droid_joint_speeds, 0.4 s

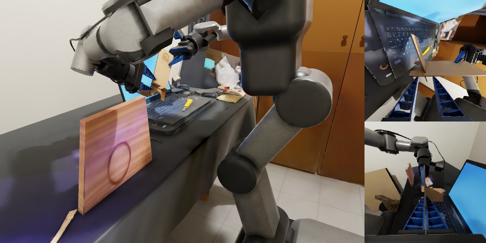R joints -38 -62 42 -94 41 -51 11, 373 -46 233, 5 95 -32, 98 -11 -15, 3. L joints -49 53 -48 -70 -50 -74 -95, 368 87 178, -16 -84 -51, 9 -53 84, 35. Camera -187 821 402, 46 -80 -38, -87 -50 0

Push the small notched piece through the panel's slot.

[0.00, 0.00, 0.00, 0.00, 0.00, 0.00, 0.00, 1.00, 0.00, 0.01, 0.01, 0.01, 0.01, -0.03, 0.00, 0.64]
